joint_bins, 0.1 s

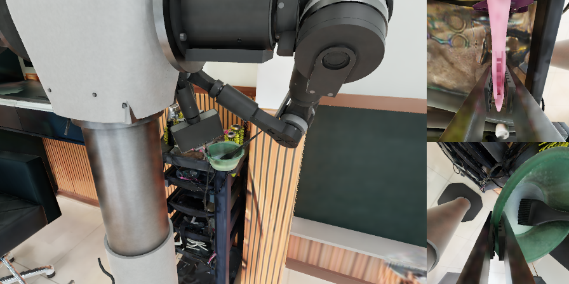R joints -49 98 15 -112 27 133 47, 248 -95 104, 27 -18 -95, 61 -72 32, 4. L joints -121 -97 163 -93 -29 100 9, 418 28 40, 1 -13 -99, -100 -2 -1, 12. Camera -393 -384 462, 85 35 -40, 38 -92 -1

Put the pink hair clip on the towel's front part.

128 128 128 128 128 128 128 0 128 128 129 128 128 127 127 0
